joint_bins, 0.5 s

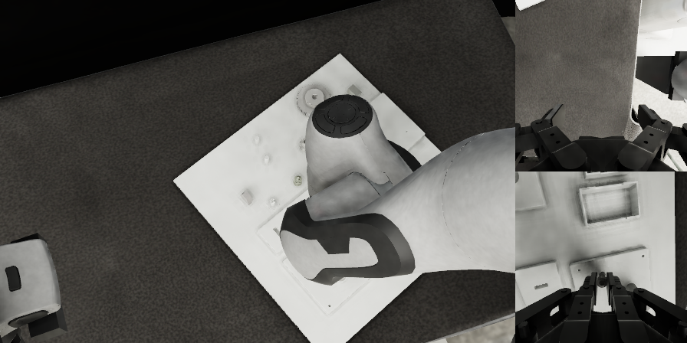R joints 12 11 1 -148 -1 148 46, 382 -163 48, -19 -5 -98, -96 -22 19, 12. L joints 0 -41 1 -154 -1 112 45, 322 256 310, -3 -2 -100, -100 -3 3, 85. Camera 163 41 1033, 34 -11 -93, -30 -95 0

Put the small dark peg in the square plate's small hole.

128 123 128 102 128 176 128 1 128 128 128 128 128 128 128 255
